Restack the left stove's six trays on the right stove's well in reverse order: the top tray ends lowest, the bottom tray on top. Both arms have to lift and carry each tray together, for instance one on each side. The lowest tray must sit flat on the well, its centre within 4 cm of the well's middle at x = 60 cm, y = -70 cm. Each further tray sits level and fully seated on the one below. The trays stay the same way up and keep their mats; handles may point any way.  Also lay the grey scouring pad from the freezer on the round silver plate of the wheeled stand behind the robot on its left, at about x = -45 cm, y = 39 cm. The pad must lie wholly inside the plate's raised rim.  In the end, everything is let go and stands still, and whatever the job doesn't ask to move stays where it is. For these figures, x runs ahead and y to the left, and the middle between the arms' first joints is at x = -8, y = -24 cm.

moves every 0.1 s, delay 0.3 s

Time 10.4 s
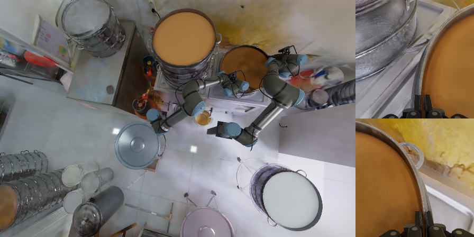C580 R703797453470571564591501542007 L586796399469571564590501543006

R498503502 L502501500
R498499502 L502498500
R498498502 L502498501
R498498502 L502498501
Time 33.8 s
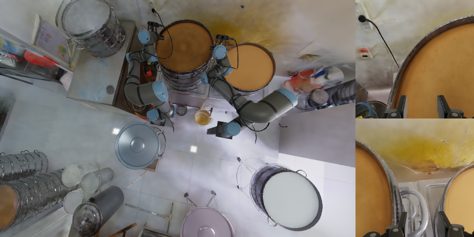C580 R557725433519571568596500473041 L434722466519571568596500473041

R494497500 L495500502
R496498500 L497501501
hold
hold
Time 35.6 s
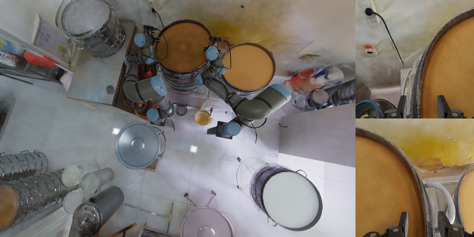C580 R548730434519571568596501473041 L425731468519571568596500473041

R500503500499500500473 L500501500500500500472
R501503500499500500475 L500500500500500500474
R501503500499500500491 L500500500500500500490
R500503500500500500495 L501500500500500500495
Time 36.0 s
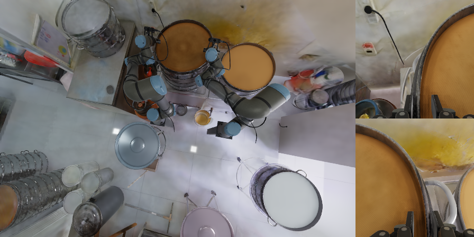C580 R548732434519570568596500473017 L425733468519571568596500473019

R500502500500500500495 L501500500500500500495
R500502500500500500495 L501500500500500500495
R500503499
R500503499
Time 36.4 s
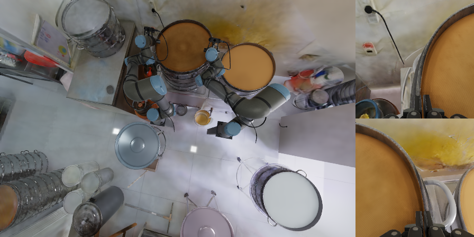C580 R548732434519571568596500473005 L425733468519571568596500473006

R500502499
R500502499
R500503499
R500503499
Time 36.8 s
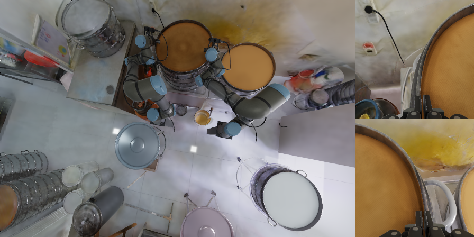C580 R548732434519570569596501473005 L425733468519571568596500473006

R500502499
R500502499
R500503499
R500502499
R500498499 L500497500
R499493500 L500494500
R499482500 L500483500
R499471500 L499472500
R501466500 L502466501
R503469500 L504468500
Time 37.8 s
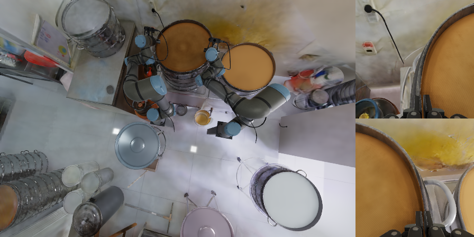C580 R548732434519571568596500473005 L425732467519571568596500473006

R516479498 L516478498
R527487496 L527486495
R546494492 L547493492
R557495491 L557494491
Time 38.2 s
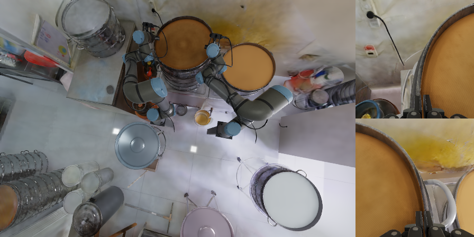C580 R549723434519571568596500473005 L426723467519571568596500473006

R569495489 L569495489
R571496488 L571496488
R573496489501499500495 L573497486501499500495
R573497491 L572497485
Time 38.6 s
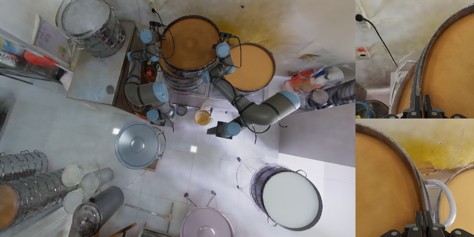C580 R566721431519571568596500473005 L443722465519571568596500473006

R574496496501496500495 L571495482501497499495
R574496499501495500495 L570495478501495499495
R576496504501492500495 L569496473501492499495
R576498507500491500495 L569496470501491500495
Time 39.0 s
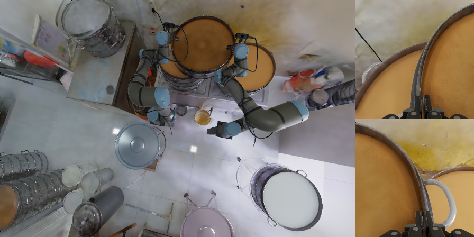C580 R593721427519571568597500474005 L469722459518571568597500475006

R576496510500490500495 L569496467501490500495
R575496511501490500495 L569496467501490500495
R574496512501490500495 L570496466501490499495
R573496512501489500495 L570496466501490499495
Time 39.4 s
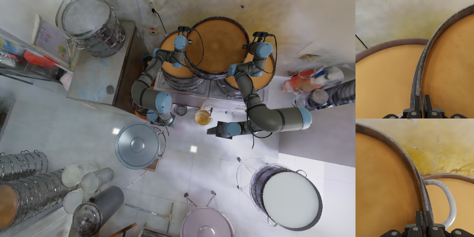C580 R621721429512571569599500484005 L495722449511571569599500484006

R572496512501489500495 L571496465501490500495
R572497512501489500495 L572496465501489500495
R571497512501489500495 L573497465500489500495
R570497511501489500495 L574497465500489499495
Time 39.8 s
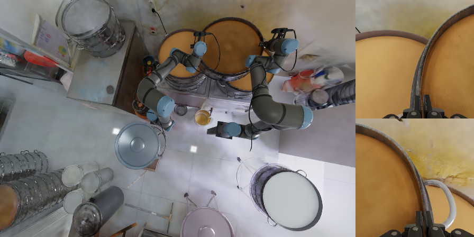C580 R648721433502571570600500497005 L521722436502571570600500497006

R569500511501490500495 L574500466501490499495
R568503511501490500495 L575503466501490499495
R565517509500491500495 L573517469501491499495
R563528506500491500495 L571528472501492500495
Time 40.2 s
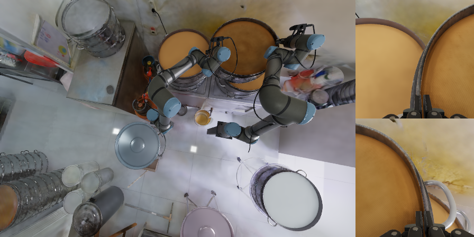C580 R674721437493571570599500510005 L547722423492571570599500511006

R550545503500494500495 L556545479501494500495
R539551503501495500495 L544551485501496500495
R520552502 L524552492
R512546501 L515545497
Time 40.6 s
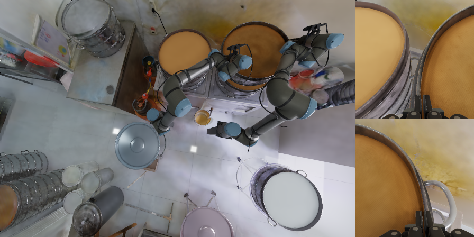C580 R698729440485571569598500521005 L574730412485571569598500522006

R502530500 L504529500
R501520500 L503519500
R499506501 L501505501
R499502501
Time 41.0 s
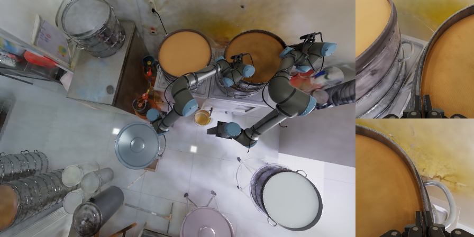C580 R707748440483571568597500524005 L583749409483571568597501524006

R499498500 L500497501
R499498500 L500497501
R499498500 L500497501
R499497501 L501496501
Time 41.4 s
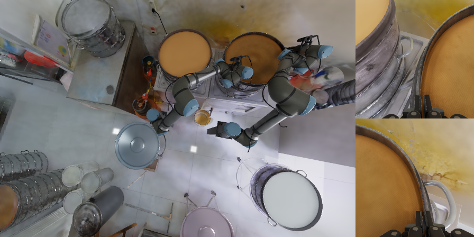C580 R707751440483571568597500524005 L583752409483571568597501524006

R499497501 L501496501
R499497501 L501496501
R499497501 L501496501
R499497501 L501496501
R499497501 L501496501
R499497501 L501496501
R499497501 L501496501
R499499501 L501498501
R499500501502500500495 L500500501
R499503501 L501502501502499500495
R499506500503500501495 L500505501
R500510500 L501508501503500500495
R499513500 L501511501
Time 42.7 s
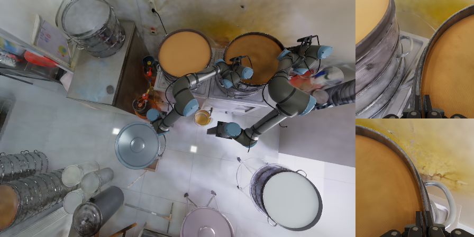C580 R707752440483570569597500524005 L583753409482571569597500524006

R499514501 L501512501
R499513500 L501511501
R499510501 L501508501
R499508501 L501507501
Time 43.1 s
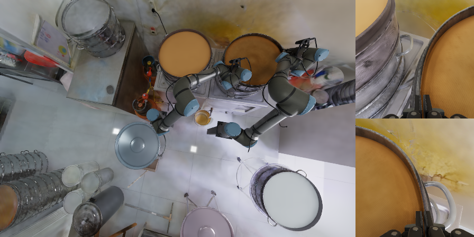C580 R707756440483569570597500524005 L583758409482569570597500524006

R499504501 L501503501
R499502500 L500501501
R499500500500499500530 L500499501500500500530
R499500500500499500530 L500499501500500500530
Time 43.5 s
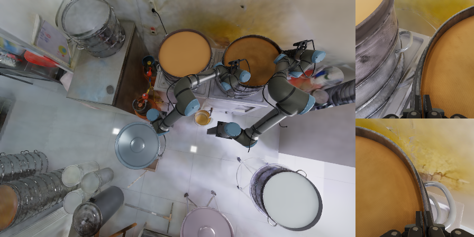C580 R707760440483569570597500524005 L583761409482569570597500524006

R499499501500499500530 L501498501500500499530
R500500500500500500517 L500499501501500500518
L500499501500500500506
hold
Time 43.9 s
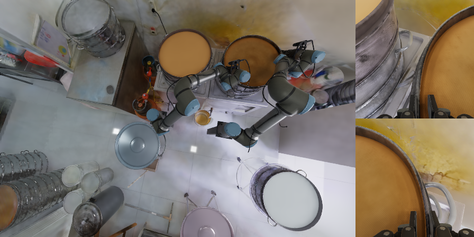C580 R707761440482569570597500525025 L583762409482569570597500524023

hold
hold
hold
hold
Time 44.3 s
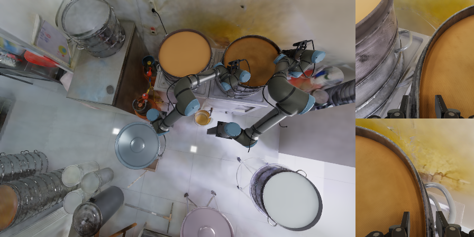C580 R707761440482569570597500525036 L583762409482569570597500524035

hold
R500497500 L500497500
R500495500 L499495500
R493484500500501500500 L493483503
R488473500 L488472506501501500500
R471465498501504500505 L472464512500503500505
R460465496500505500505 L461463517500505500505
R443471494500507500505 L446471524499507500505
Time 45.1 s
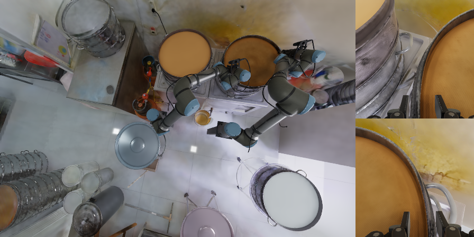C580 R705758440482569570597500524036 L582758410482569570597500524035

R437479494500508499500 L440480527500508500500
R431490493500509500500 L435492529500509500500
R432493494500509500500 L435495529500509500500
R432496493500508500500 L435499529499509500500
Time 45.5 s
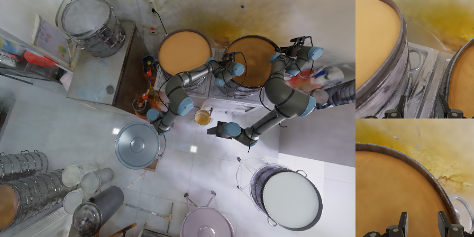C580 R689748439487569571598500518040 L567747417487569571598500518040

R431496494500508499500 L434499529499508500500
R431497493500508500500 L434499529500508500500
R431497494500509500500 L435499529500508500500
R431497493501509500500 L435499529500509500500
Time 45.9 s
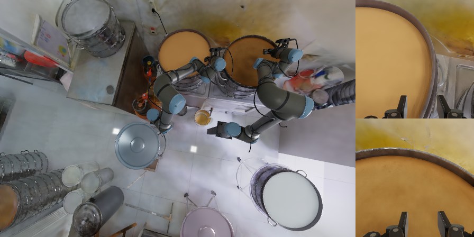C580 R664746436495570571600500507041 L543745427495569572600500506040

R431497494501509500500 L435500529499509500500
R431497493500508500500 L434500528499509500500
R431497493500508500500 L434500528500508500500
R431497493500509500500 L435499528500508499500
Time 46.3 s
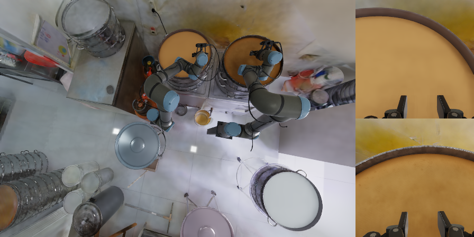C580 R638746434503570571600500496041 L519745438503570572600500496040

R431498493500509500500 L435499529500508500500
R431498493500509500500 L435499529499509500500
R431498493500508500500 L435500529500509500500
R431498493500508500500 L435500529500509500500
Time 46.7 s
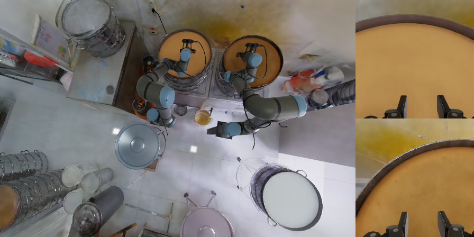C580 R613746431511570570599500485041 L494745449511570571599500485040

R431498493500508500500 L435500528500508500500
R431498493500509500500 L435500528499508500500
R431497494501509500500 L435499529499508500500
R432496494501509500500 L436500529500509500500
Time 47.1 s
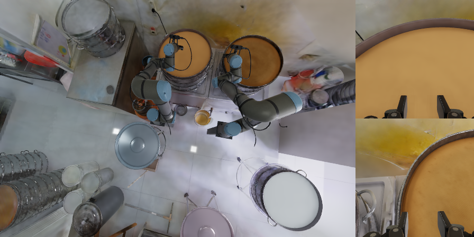C580 R587746428518571568597500474041 L470745460518570569597500474040

R433498494500508500500 L437501528500508500500
R442498495500507501500 L446501524500507500500
R450499496500506501500 L454501521499506500500
R468499497500504500500 L471501514499504500500
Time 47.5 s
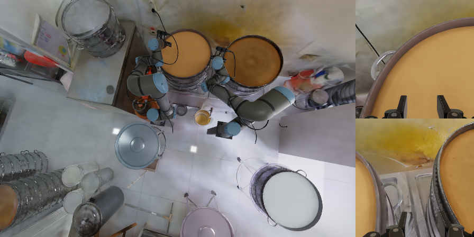C580 R562746425526570566593500464041 L446745471525570566593500464040

R479499499 L481501509500503499500
R492499500 L494501503
R496499501 L497501501
hold
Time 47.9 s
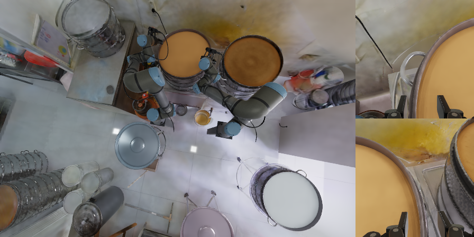C580 R546746424530571564590500457041 L431745478530571564591500458040

hold
R500498501
hold
hold
hold
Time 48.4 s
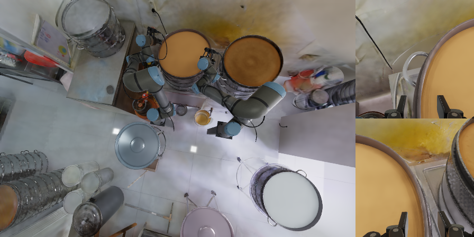C580 R544746424530571564590500457041 L429745478531570564590500457040

hold
R500506500 L501507499
R501513500 L501513499
R501521499 L501521499
R502525499 L501524499
R501522499 L501522499
R501518500 L501517499
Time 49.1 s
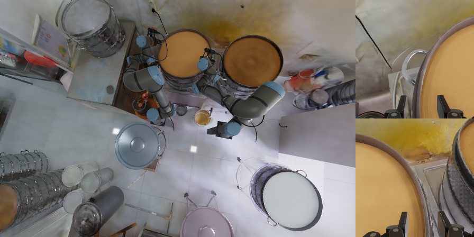C580 R544748424530571564590500457041 L429748478531570564590500457040

R501511499500501500486 L500510500499500500486
R501507499500501500486 L500506499499500500486
R501503499500500500460 L500503500500500500460
R500502499500499500473 L500501500500500501473
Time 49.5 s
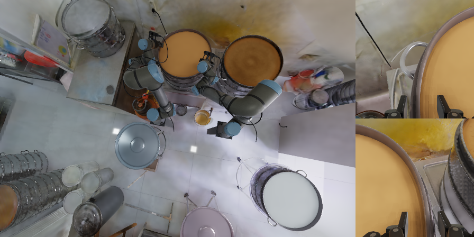C580 R544755424530571564590500457040 L430755478531570564590500457040

R500502499500500500475 L500501500500500501474
R500502499500500500492 L500501499500500500490
R499502499499500500493 L502501499500500500493
R499502500499500500493 L502501499500500500493
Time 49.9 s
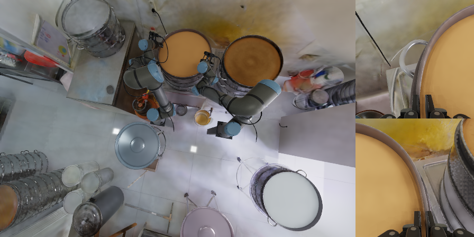C580 R545756424531570564590500457008 L429756478531571564590500457009

R499502499499500500493 L502501499499500500493
R499502499 L502501499
R499502499 L502501499
R499502499 L502500499
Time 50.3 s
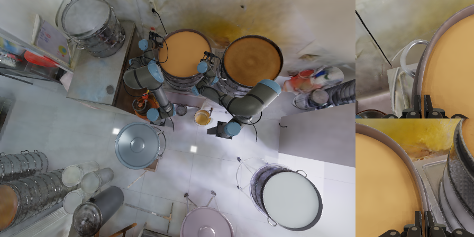C580 R545756424531570564590500457007 L429756478530571564590500457007

R499502499 L502500499
R499502499 L502501499
R499502499 L502501499
R499502499 L502500499
R499502499 L502500499
R499502499 L502500499
R499502499 L502501499
R499498500 L501497499
R499494500 L500494500
R499480500 L500481500
R499467500 L500467501
R500450501 L500449500
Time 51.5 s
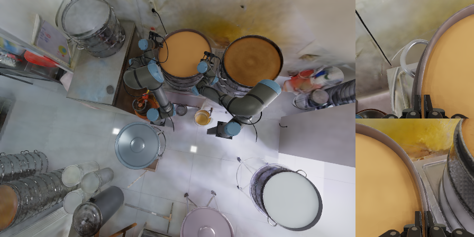C580 R545756424531571564590499457007 L429756478530571563590500457007

R500443502 L500442500
R508443503501499501493 L506442497502498500493
R515450503501497501493 L512449494502497500493
R535466503501495501493 L529465486501495500493
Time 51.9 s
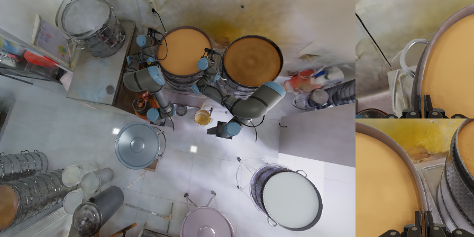C580 R545745424531571563590499457007 L429745478531572563590499457007

R548477504501494501493 L540476482501495500493
R566490504501494501493 L556489475501494500493
R573494504501493500493 L561493473501493500493
R579497504501492500493 L567496470501492500493
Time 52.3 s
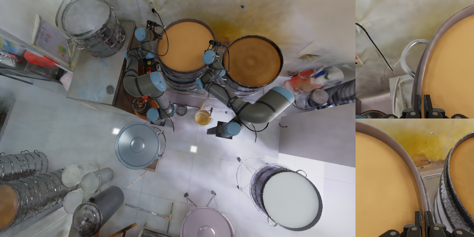C580 R553729425528571564592499461007 L435729475528571564592499461007

R578496505501492500493 L567496471501492500493
R577497505501492501493 L568496470501492500493
R577496505501492501493 L568495471501492500493
R577497505501492500493 L569496470501492500493
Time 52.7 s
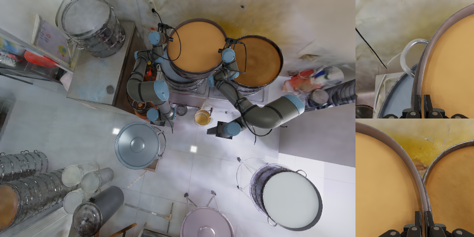C580 R580728427522571567595499469007 L458728465522571567595500469007

R576498505500492500493 L569496470501492500493
R575497506501492500493 L570496471501492499493
R575496506501492501493 L570496471501492499493
R574496506501492500493 L570497471501492499493
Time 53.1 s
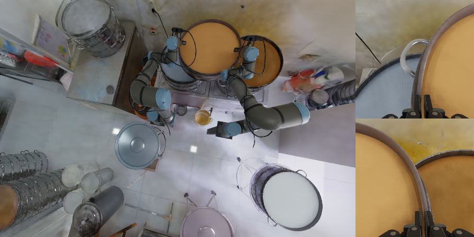C580 R608728428515571569598499479007 L483728454514571569598500479007

R574496506501492500493 L571497470501492500493
R573498506500492500493 L571497470501492500493
R573498506501492500493 L572497470501492500493
R572497506501492500493 L572497471501492500493
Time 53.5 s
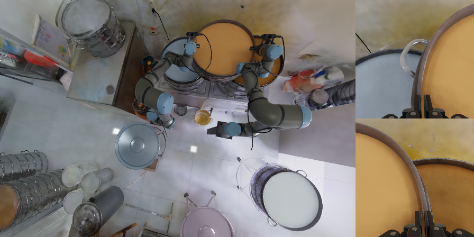C580 R636728430508571570599500489007 L509728443508571570599500489007

R572497505501492500493 L573497471500492499493
R572497503500493500493 L573497473500493499493
R571497501500494500493 L573497475501494499493
R571497497501496500493 L573497479501496500493
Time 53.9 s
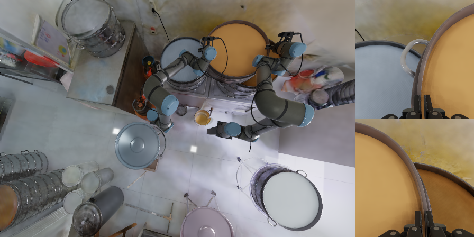C580 R663728432501571571600499499007 L535728432500571571600500500007

R569497494501497501493 L572497483501497500493
R560498492 L562498487
R551497493 L553498490
R532498495 L534497494
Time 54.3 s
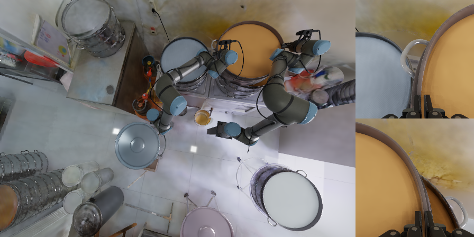C580 R690728432496571570600500506007 L562728423495571570600500506007

R521497497 L523497497
R507498500 L508497499
R503497501 L504497500
R499497501 L500497500
